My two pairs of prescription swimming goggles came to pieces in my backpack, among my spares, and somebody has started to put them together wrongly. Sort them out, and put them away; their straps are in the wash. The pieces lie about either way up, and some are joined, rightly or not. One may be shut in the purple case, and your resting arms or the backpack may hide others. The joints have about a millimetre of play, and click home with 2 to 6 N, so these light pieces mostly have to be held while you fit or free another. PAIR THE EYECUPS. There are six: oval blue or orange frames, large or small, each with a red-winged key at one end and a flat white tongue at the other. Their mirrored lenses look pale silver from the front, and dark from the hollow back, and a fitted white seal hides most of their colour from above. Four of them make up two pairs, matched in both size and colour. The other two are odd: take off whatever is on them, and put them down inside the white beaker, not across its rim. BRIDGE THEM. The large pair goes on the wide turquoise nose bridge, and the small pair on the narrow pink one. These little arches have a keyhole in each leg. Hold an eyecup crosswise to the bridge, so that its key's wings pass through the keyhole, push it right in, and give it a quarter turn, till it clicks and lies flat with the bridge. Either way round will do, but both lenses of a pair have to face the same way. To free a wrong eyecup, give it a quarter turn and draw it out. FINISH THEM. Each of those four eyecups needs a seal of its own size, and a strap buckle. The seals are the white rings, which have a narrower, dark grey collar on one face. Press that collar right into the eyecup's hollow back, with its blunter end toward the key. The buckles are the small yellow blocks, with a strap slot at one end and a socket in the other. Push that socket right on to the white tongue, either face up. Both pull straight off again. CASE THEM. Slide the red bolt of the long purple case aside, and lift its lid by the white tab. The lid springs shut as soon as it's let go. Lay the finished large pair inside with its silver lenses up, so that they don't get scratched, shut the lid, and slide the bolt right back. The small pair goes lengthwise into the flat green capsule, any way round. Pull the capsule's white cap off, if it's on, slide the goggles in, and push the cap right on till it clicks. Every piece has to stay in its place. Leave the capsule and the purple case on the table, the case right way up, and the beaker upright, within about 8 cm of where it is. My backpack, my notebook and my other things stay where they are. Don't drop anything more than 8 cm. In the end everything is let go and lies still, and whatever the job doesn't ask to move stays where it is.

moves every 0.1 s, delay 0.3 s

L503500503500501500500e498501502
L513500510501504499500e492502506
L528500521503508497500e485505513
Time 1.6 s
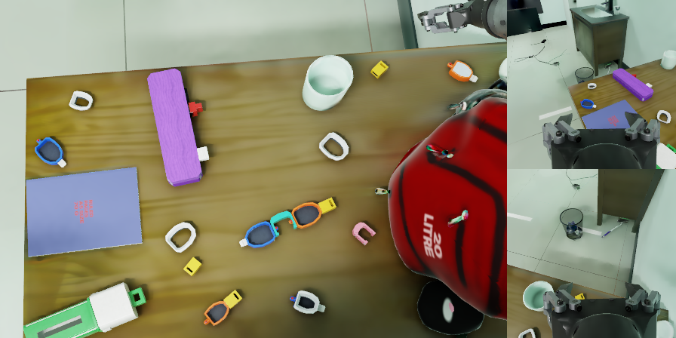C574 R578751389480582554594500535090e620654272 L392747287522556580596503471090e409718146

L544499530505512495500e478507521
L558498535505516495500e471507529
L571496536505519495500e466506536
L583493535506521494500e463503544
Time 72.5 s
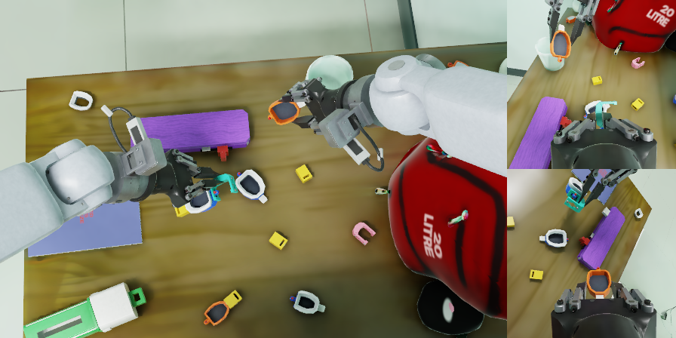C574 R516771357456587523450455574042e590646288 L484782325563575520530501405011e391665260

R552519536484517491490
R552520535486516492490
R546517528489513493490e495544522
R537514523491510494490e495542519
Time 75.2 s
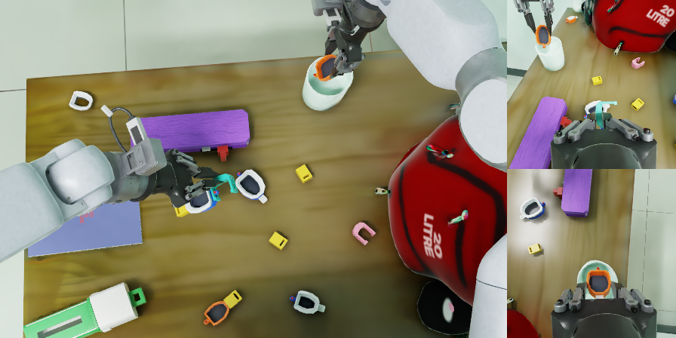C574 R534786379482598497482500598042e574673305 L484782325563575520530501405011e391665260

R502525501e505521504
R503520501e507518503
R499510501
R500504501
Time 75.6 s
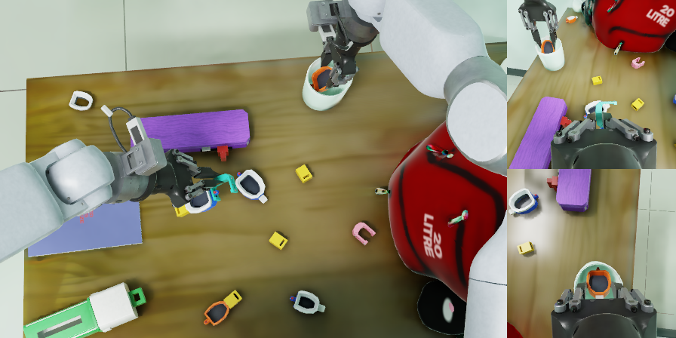C574 R534798378483599496481500598042e573679307 L484782325563575520530501405011e391665260

R501501502501500500514
R501500502501500500507
R501500500500500500506
hold
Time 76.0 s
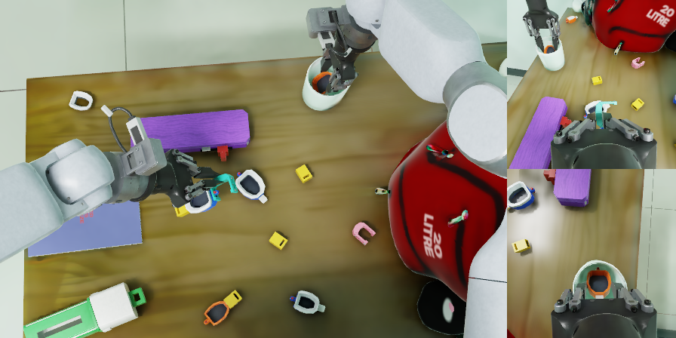C574 R534801379482598497482500598042e574683308 L484782325563575520530501405011e391665260

hold
hold
hold
hold
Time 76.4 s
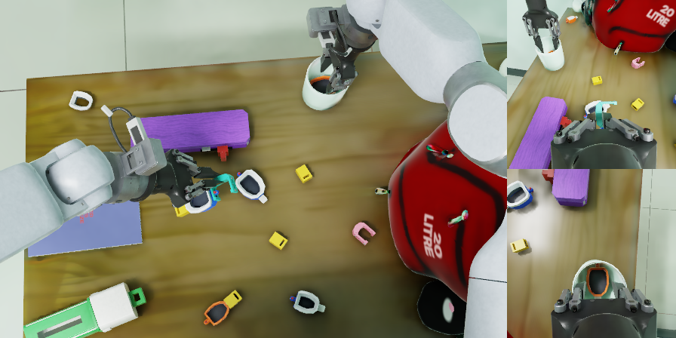C574 R534801379482598497482500598046e574683308 L484782325563575520530501405011e391665260

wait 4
R500494500
R500487500
R499473500501501501514
R497463500501501501512
R487464488502507505508
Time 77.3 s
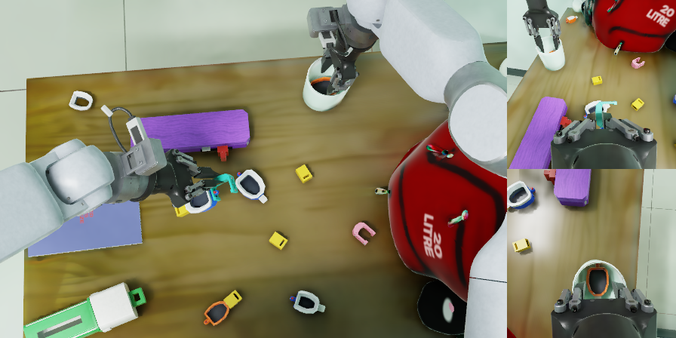C574 R534799378483598496482501598047e576680307 L484782325563575520530501405011e391665260

R478470476504514509500e542469480
R473484458504519513500e558477474
R463492449505521517500
R463502444504521516500
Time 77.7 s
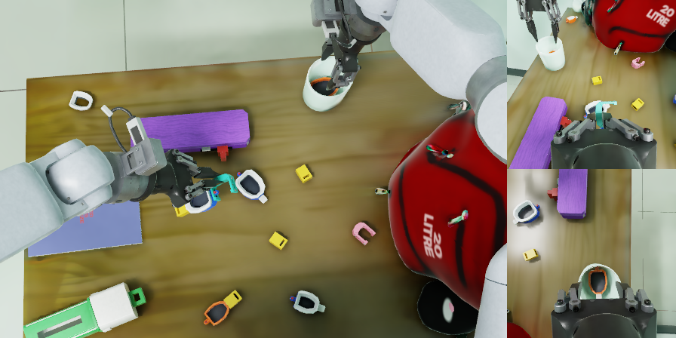C574 R532786375477597502494496600059e585672302 L484782325563575520530501405011e391665260

R464506444504520515500
R465505446504520515500e533511482
R466505445503520515500e524512487
R471511450503518513500
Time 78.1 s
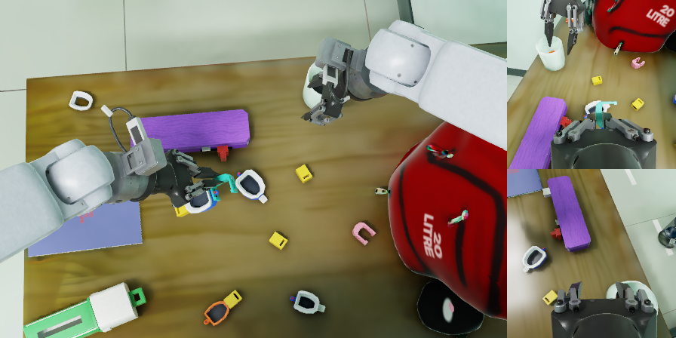C574 R520785358459589522530490595059e606671293 L484782325563575520530501405011e391665260

R472518452503517513500
R474528455502517512500
R476536457501516511500
R481532466501511508500
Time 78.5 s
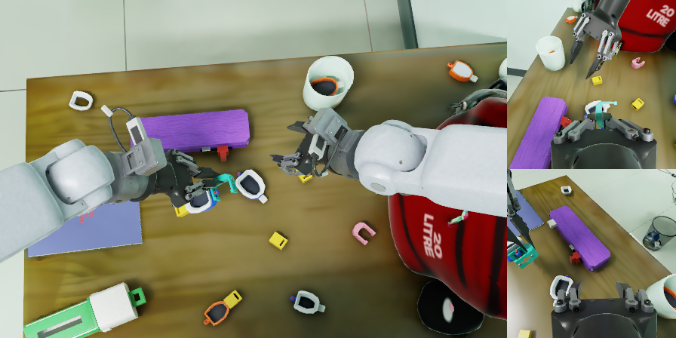C574 R509789340452577542558492581059e614680290 L484782325563575520530501405011e391665260

R486524474500508506500
R494511488500504503500
R497504494
hold
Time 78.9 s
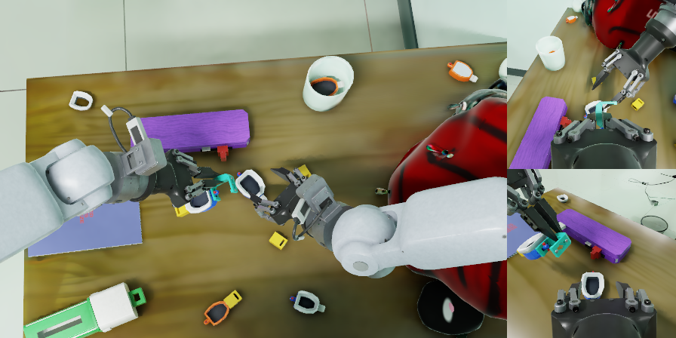C574 R502801327451569553573499568059e612694295 L484782325563575520530501405011e391665260

hold
R500505502
R500510502
R499518505
R497523507
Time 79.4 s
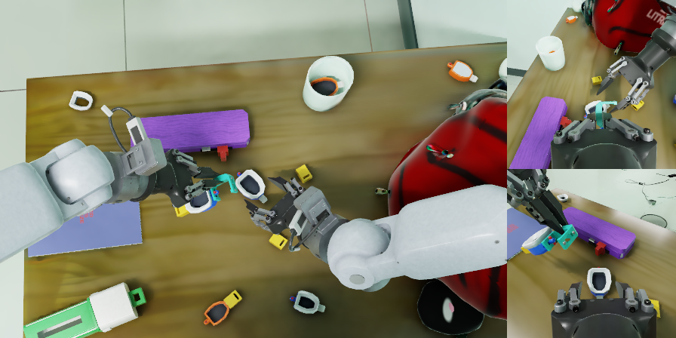C574 R501802326450569553573500568059e610699296 L484782325563575520530501405011e391665260

R497519508e483503510
R497512507e484497510
R499505506
R501502504
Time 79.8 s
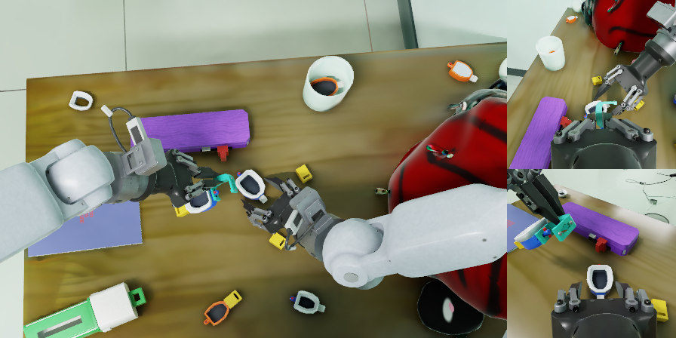C574 R499809327450569553573501568059e607701298 L484782325563575520530501405011e391665260

R501500502
hold
R501500502
hold
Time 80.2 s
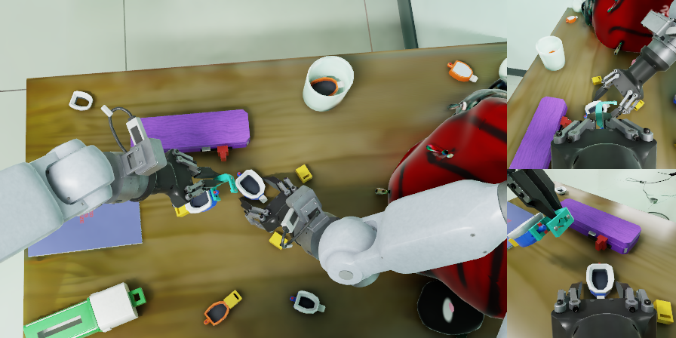C574 R498810328450569553573500568059e604701299 L484782325563575520530501405011e391665260

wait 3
R500500500500500500460
R500500500500500500460
R500500500500500500460
R500500500500500500460
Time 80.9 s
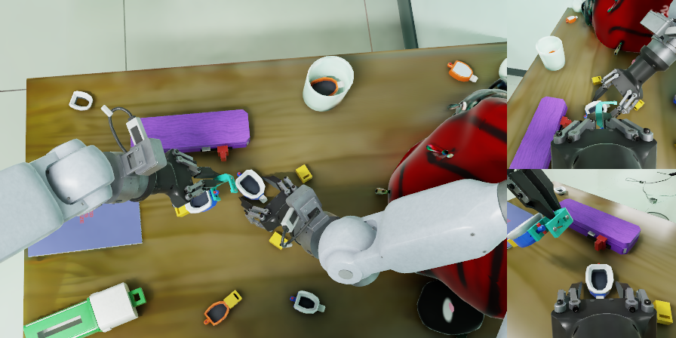C574 R498810329451569553573500568049e604701300 L484782325563575520530501405011e391665260

R500500500500500500460
R500500500500500500460
hold
hold
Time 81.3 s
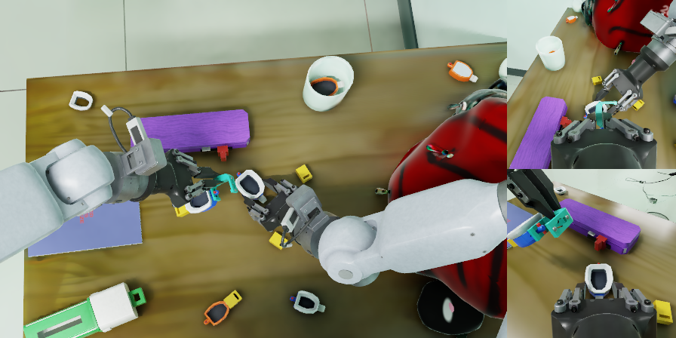C574 R498810329451569553573500568044e604700299 L484782325563575520530501405011e391665260

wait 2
R500493500
R500486500
R500474499506493497490
R500466499511486494490
R503467497519477489490
R504471496525469485490
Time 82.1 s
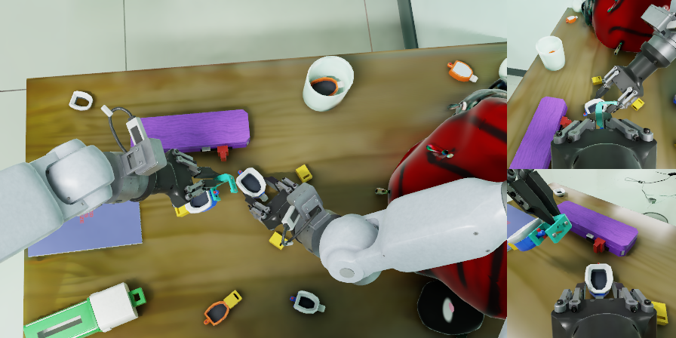C574 R499805329450568554570496571044e605695299 L484782325563575520530501405011e391665260

R507476494528467483490
R508476496530468483490
R508477495531470482490e482460498
R508476497533471483490e478461498
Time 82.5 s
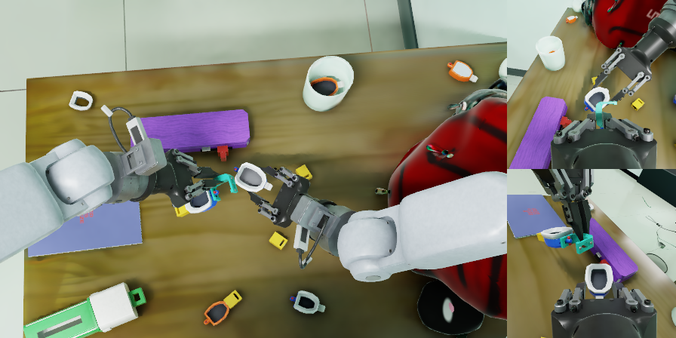C574 R499792329440559554533457584043e604681297 L484782325563575520530501405011e391665260

R507476496534472483490
R509478497535474483490
R507477496536476483490
R508478497537477483490
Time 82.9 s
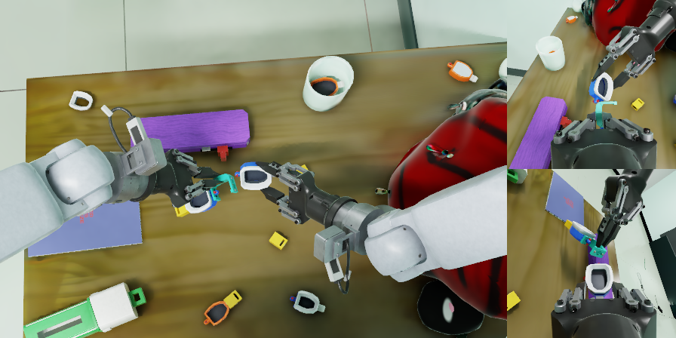C574 R501781328429548552485418555043e596666296 L484782325563575520530501405011e391665260

R502484495530481487490
R499490496524486490490
R493498496513492495490
R489506496504497498490
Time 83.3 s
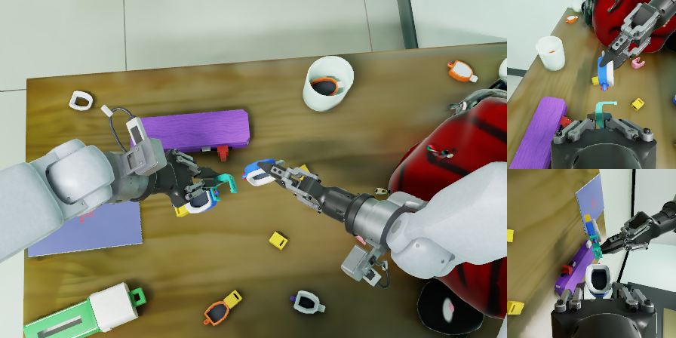C574 R503771327422538549456410499043e586658296 L484782325563575520530501405011e391665260

R490506496e503510505
R493504497e507508502
R497501499
R498501499
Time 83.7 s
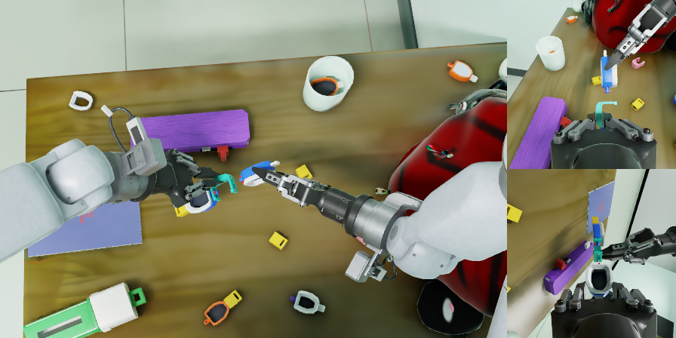C574 R500771325420536548452413485043e582658298 L484782325563575520530501405011e391665260

hold
hold
hold
hold
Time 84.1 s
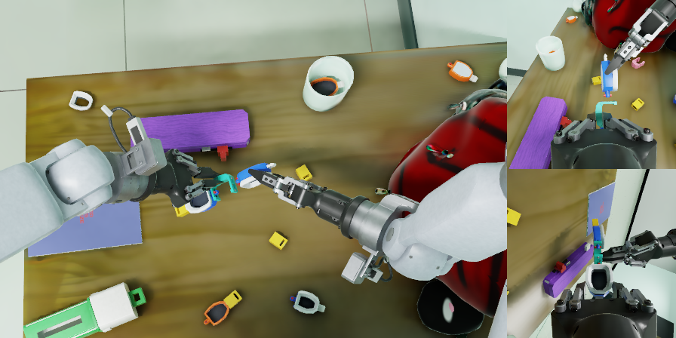C574 R499772325420535548453413485043e583659299 L484782325563575520530501405011e391665260

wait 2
R499500499
R499501499
R498502499501501500490
R498502498
R497502497
R496501497
R496502498
R495502498e504504501
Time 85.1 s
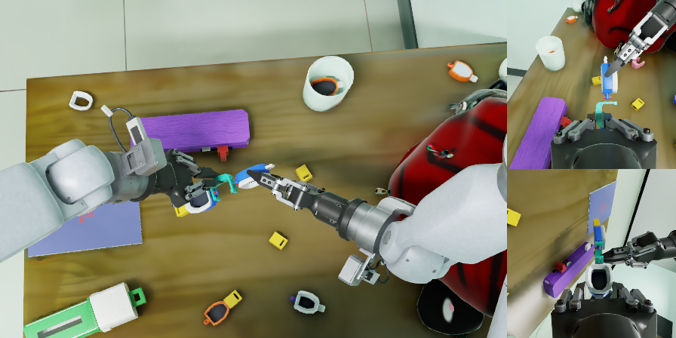C574 R498772325420535549452413485043e583661299 L484782325563575520530501405011e391665260

R495503498e504505501
R495502499
R496502499
R497502499
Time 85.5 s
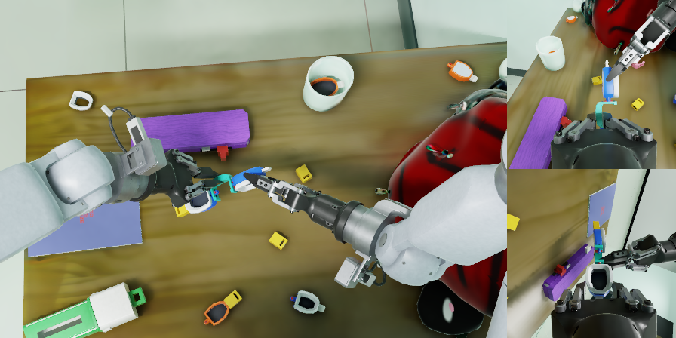C574 R497773324420535549453413485043e583663300 L484782325563575520530501405011e391665260

R498501499
hold
hold
hold
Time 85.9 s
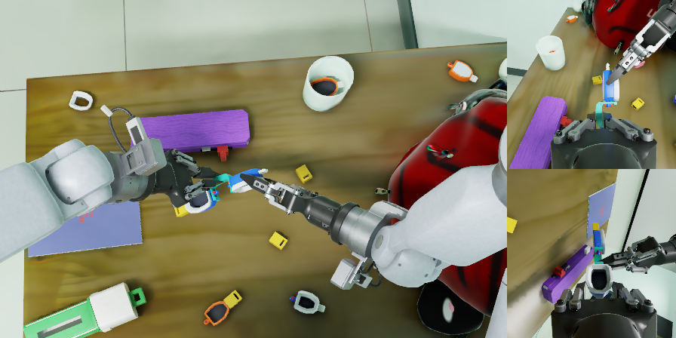C574 R496774324420535549453413485043e583663300 L484782326563575520530501405011e391665260

R499501500494503498490
R499501500489506497490
R500499499481511494490
R500499499473516492490 L501498500
R500497498469517491490 L502498500
R499497497468517491490 L502498501
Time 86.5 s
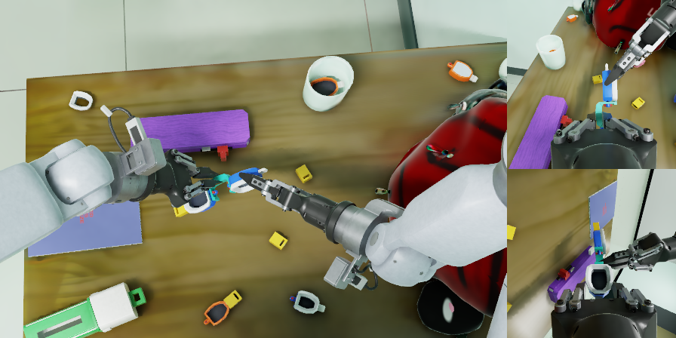C574 R495775324427547550448415504043e583656296 L484782325563575520530501405011e391665260

R498496499469518491490e506480482 L501498502
R498496501469518491490e503491492 L501498503
R497496501468518491490 L500498503
R497497502468518491490 L500499503
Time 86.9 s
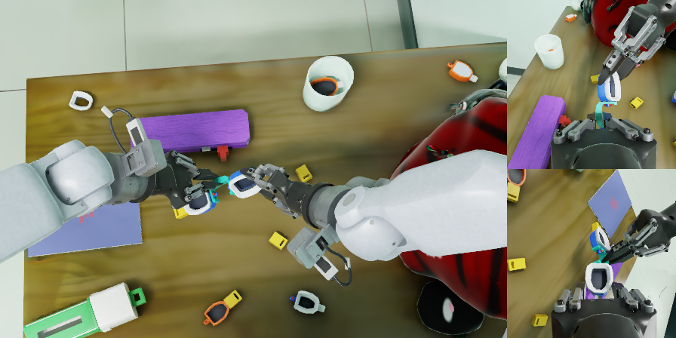C574 R496776324449578537445438556043e582644288 L484782325563575520530500404011e391666260

R497497503470517492490e487513515 L499499502
R497498503472517492490e488522520 L499500502
R496499503481512495490
R496500503490506498490
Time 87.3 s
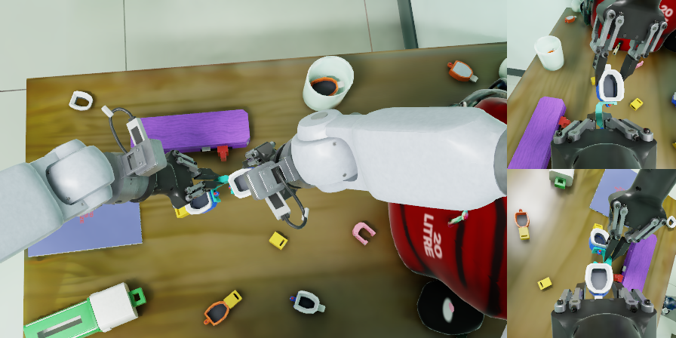C574 R497775324468595506459480589043e579643289 L485782325563575520530501404011e391666260

R498500500495502500490 L500501498
Re504506503 L500501497
Re505505502 L500501497
L500501498
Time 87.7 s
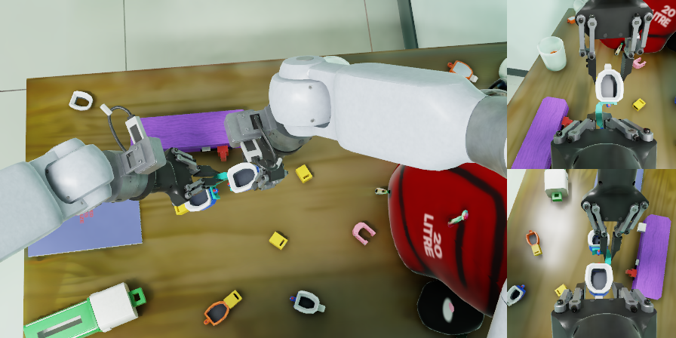C574 R497775325474596491469500595043e576648293 L484782326563575521530501405011e391665260

L500501498
L500501498
hold
hold
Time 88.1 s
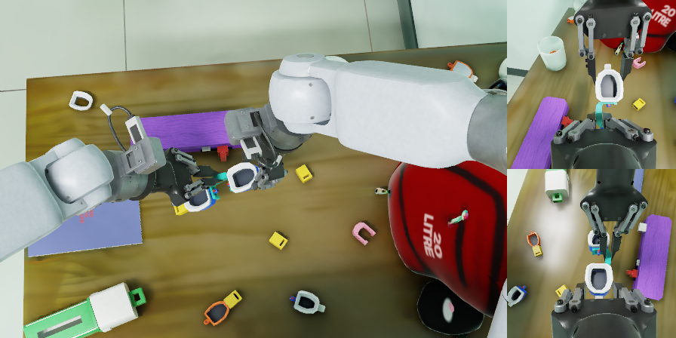C574 R496775324473596491469500595043e577649294 L484782326563575521530501405011e391665260

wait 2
R500500500500500500514
R500500500500500500514
R500500500500500500512
R502501501
R502501501
R502501501
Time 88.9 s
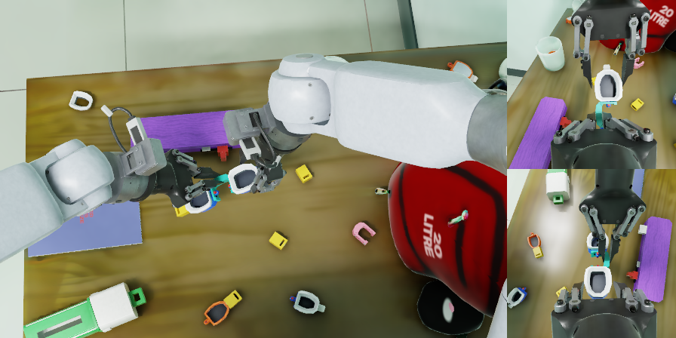C574 R496775324473596491469500595055e577649294 L485782325563575520530501404011e391665260

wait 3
R502494501
R504488501
R507477501501503501500
R510471498501506501500
R513477486501516505500
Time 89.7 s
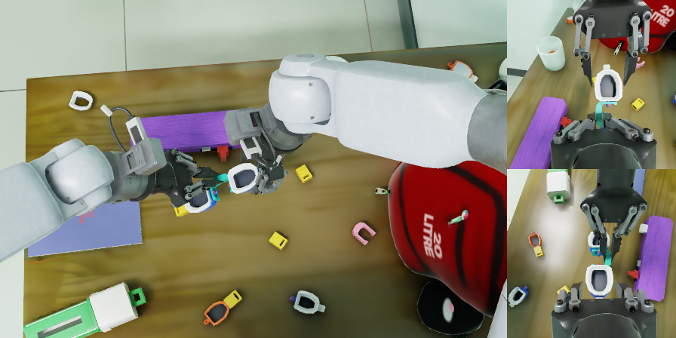C574 R497773324473596490469501595056e579648292 L484782326563575520530501405011e391665260

R514486476502524508500e549490472
R518495462501529509500
R519498459501532510500
R517510459500528509477e535498473
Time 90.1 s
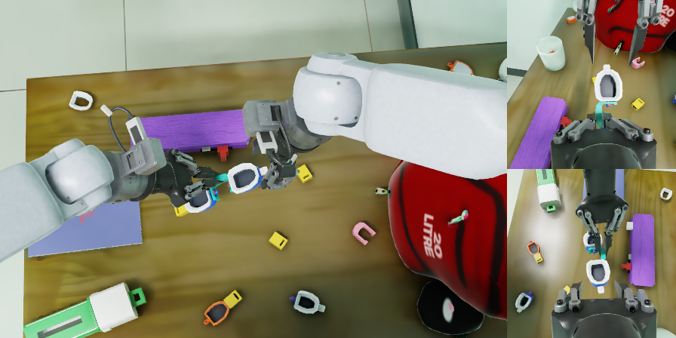C574 R502765322465594500493497600056e591644285 L484782326563575520530501405011e391665260

R515520463500524508477e518499484
R514538473501518505484
R510552477500513504495
R507561479498511503500
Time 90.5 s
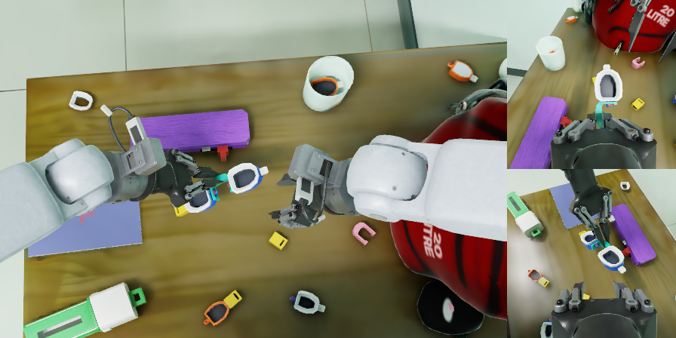C574 R509768310457588520536496593038e607647278 L484782326563575520530501405011e391665260

R507563481498510503500
R506556484498508502500
R506549485498508502500
R503526494499505501500
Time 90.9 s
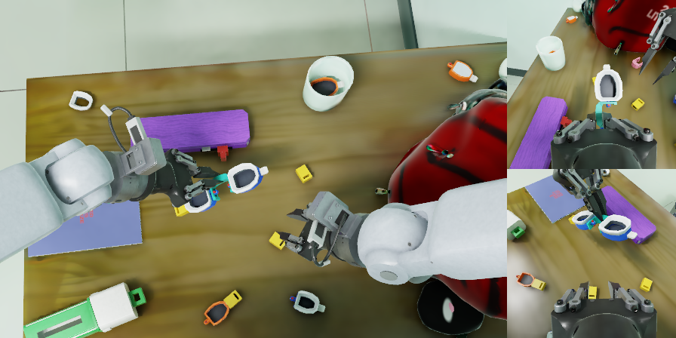C574 R512789304456585530553497585033e606659287 L484782326563575520530501405011e391665260

R502510495
hold
R498499501
R499499501
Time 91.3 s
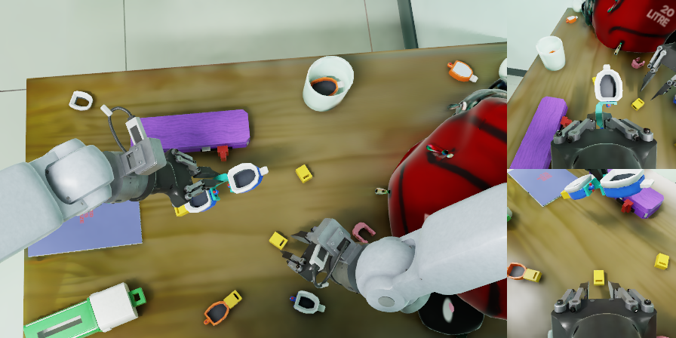C574 R514802300457585531558500581033e603671295 L484782326563575520530501405011e391665260

hold
R498504502
R496508503
R494516505
R492520507
R494517506
R495512505
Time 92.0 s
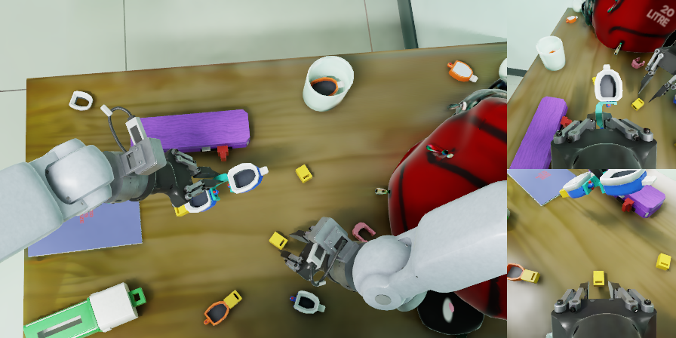C574 R513805301457585531558500581033e601674297 L484782326563575520530501405011e391665260

R497506503
R498502502
hold
hold
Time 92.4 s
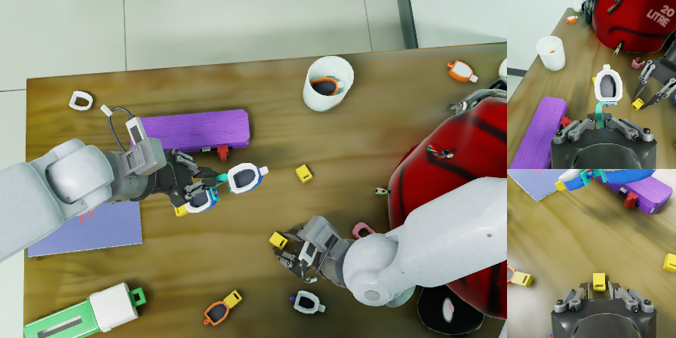C574 R511811303457585531558500581033e598678300 L484782326563575520530501405011e391665260

hold
hold
R500499500501500500467
R500500500501500500467
R500500498500499500478
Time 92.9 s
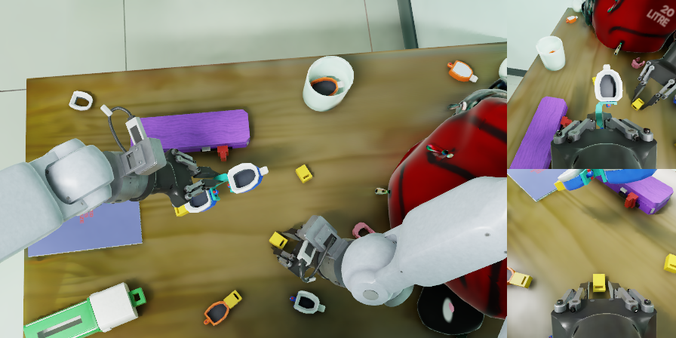C574 R511811303457585531558500581033e598679300 L484782326563575520530501405011e391665260

R501500498499499500481
R501500499500500500481
R502500501500501500481
hold
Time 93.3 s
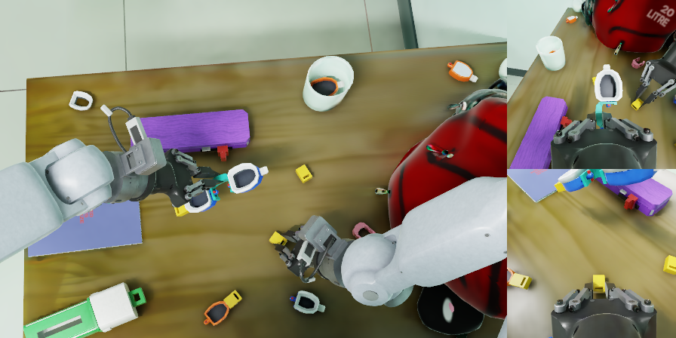C574 R510810303456585531558500582020e598679300 L484782326563575520530501405011e391665260

hold
hold
hold
R500493500
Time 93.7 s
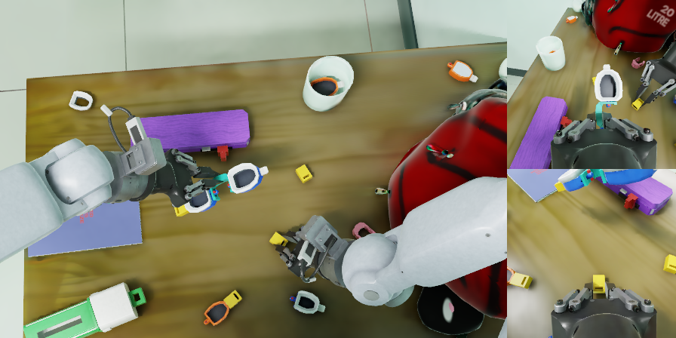C574 R511811303457585531558500581020e598678300 L484782326563575520530501405011e391665260

R500486500
R499472505500495498490
R498462510500490496490
R499455523501482492490
R500456528500477489490
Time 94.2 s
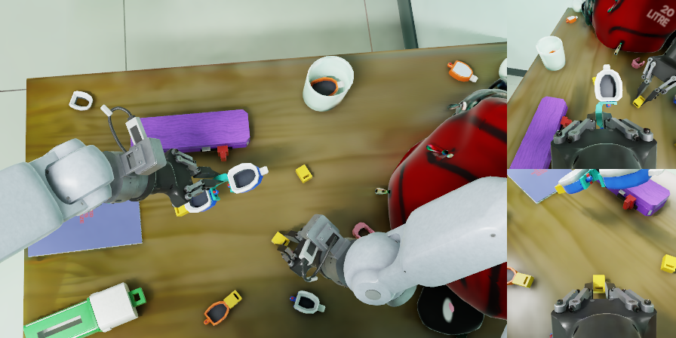C574 R512806302458586528556500583020e599672297 L484782326563575520530501405011e391665260

R501454539501475488490
R501455539501474487490
R502454541501473486490
R501453540500473486490e455464487
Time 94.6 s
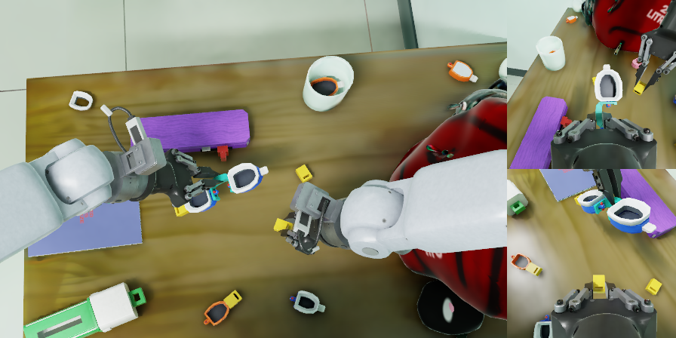C574 R512790309464593512526497596020e594653290 L484782326563575520530501405011e391665260

R499457540501475487490e455473492
R499462537501476488490
R493479524500484493490
R488494516501492496490
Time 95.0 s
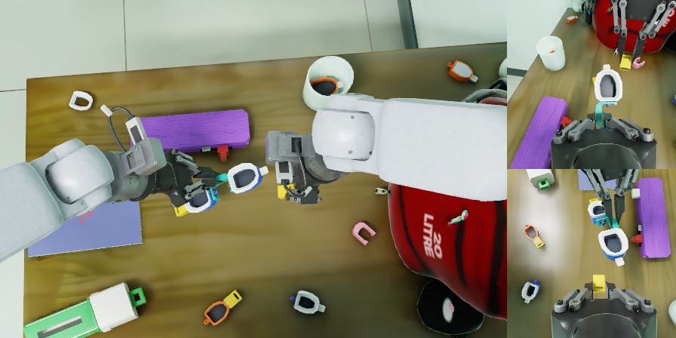C574 R513773322482598499485498599020e581640285 L484782326563575520530501405011e391665260

R489503504500497498490e499511511
R488504500e507513511
R491503498
R494501499
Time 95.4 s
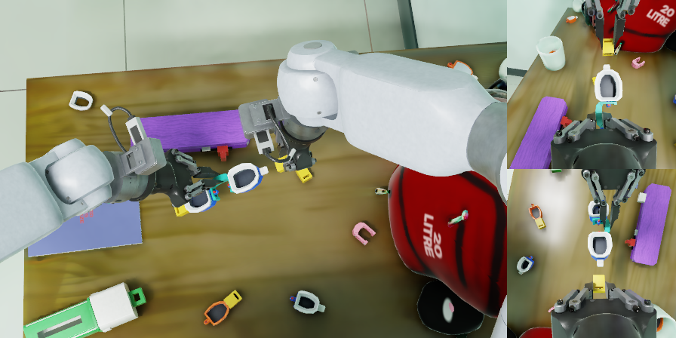C574 R511768328492600497470500595020e572638285 L484782326563575520530501405011e391665260

R497500501
R497500501
R498500501
R498499501
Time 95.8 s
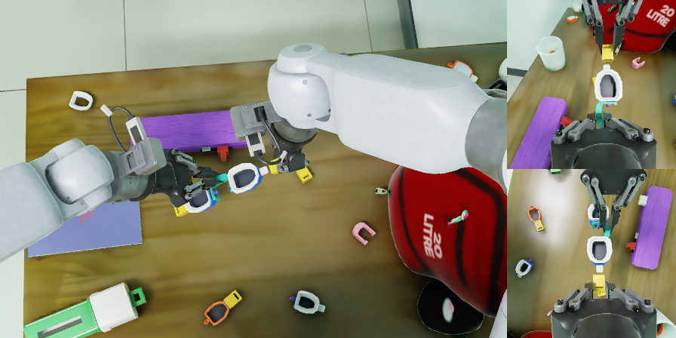C574 R509769328491599497470500595020e573640288 L484782326563575520530501405011e391665260

R498499501
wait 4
R500501500
R499502500
R499503500500499501490
R499503500e507507504
R498503499e507507505
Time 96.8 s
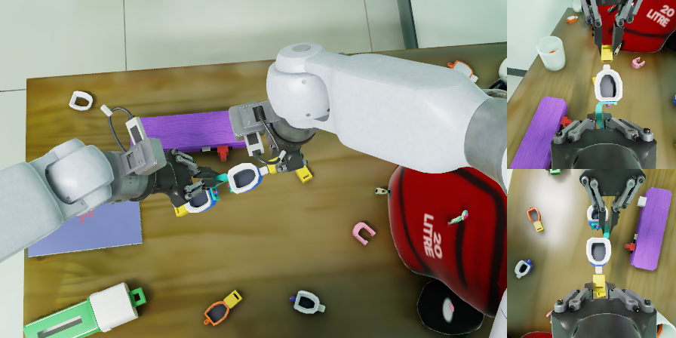C574 R508769328490599497470500595020e573641288 L484782326563575520530501405011e391665260

R496502497
R495502498
R495503498
R494503498
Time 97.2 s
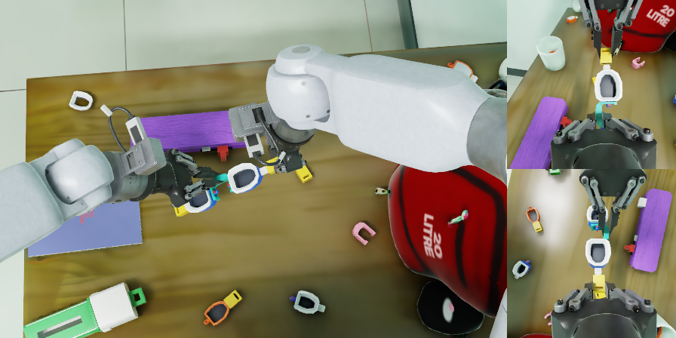C574 R507770328489599497469500595020e574642289 L484782326563575520530501405011e391665260

R494503498
R494502498
R495502498
R496502498e502505503
